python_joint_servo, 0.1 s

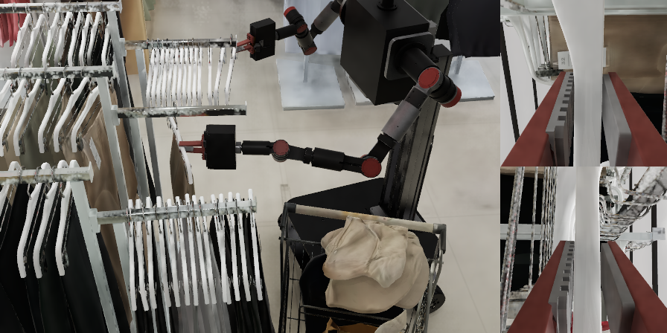R joints 115 -68 -106 -130 8 58 -68, 514 -232 1202, 97 24 -1, 0 1 100, 13. L joints -133 -76 130 -66 17 10 39, 839 267 1198, 94 -35 -1, -1 1 -100, 13. Torso joints 646. Base. Head 0 32. Camera 1110 1711 2384, -24 -72 -66, -95 32 0
right.servo_j([2.010, -1.188, -1.851, -2.276, 0.139, 1.016, -1.192])
right.gripper.move(0.013)
left.servo_j([-2.319, -1.333, 2.261, -1.159, 0.299, 0.172, 0.679])
left.gripper.move(0.013)
torso.move(0.646)
base.move(0.000, 0.000, 0.000)
head.move(0.000, 0.556)

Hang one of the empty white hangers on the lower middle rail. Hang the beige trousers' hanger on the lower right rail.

right.servo_j([2.039, -1.197, -1.839, -2.289, 0.158, 1.056, -1.204])
right.gripper.move(0.000)
left.servo_j([-2.337, -1.320, 2.280, -1.172, 0.282, 0.187, 0.669])
left.gripper.move(0.000)
base.move(0.000, 0.000, 0.001)
